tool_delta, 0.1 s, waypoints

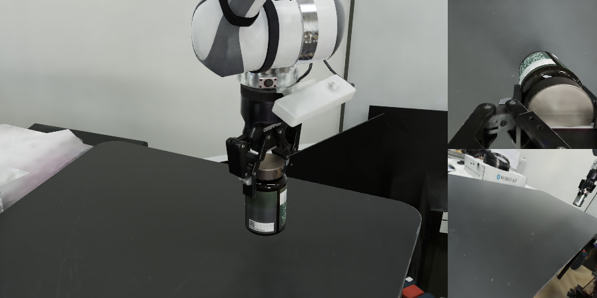R 62 484 818, 1 100 -2, -70 0 -71, 63. Camera 610, 0 46 89, 100 0 0

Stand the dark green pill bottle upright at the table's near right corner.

R530395510500498517461
